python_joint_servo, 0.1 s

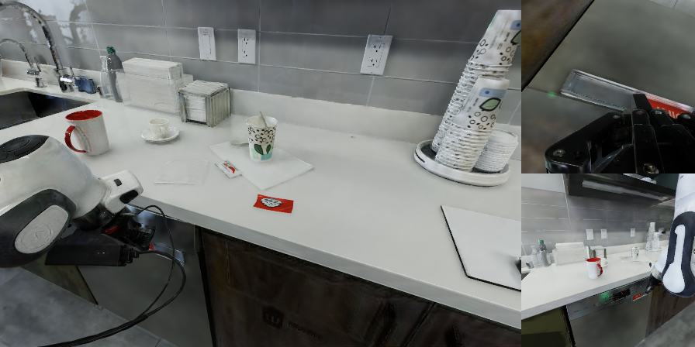R joints -1 30 -7 -156 -9 208 -16, 450 -48 -120, 37 -4 -93, -29 95 -15, 1. Camera 164 -463 361, 78 32 -53, 40 -92 3
arm.servo_j([-0.021, 0.516, -0.115, -2.718, -0.159, 3.638, -0.277])
arm.gripper.move(0.001)

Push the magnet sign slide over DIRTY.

arm.servo_j([-0.068, 0.612, -0.120, -2.661, -0.167, 3.665, -0.274])
arm.gripper.move(0.000)
